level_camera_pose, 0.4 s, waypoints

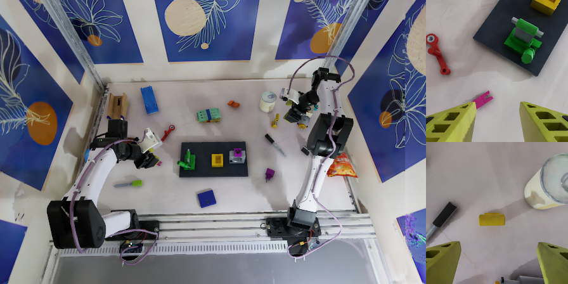R 314 836 647, -48 86 19, 29 -4 96, 72. L -248 817 423, 48 82 32, 54 1 -84, 41. Camera 949, -2 86 51, 100 2 0
R578709412452586519529496596072 L438704356548582532554501416041

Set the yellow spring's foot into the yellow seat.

R577714412452587514527499596072 L435701357555571544563499422042
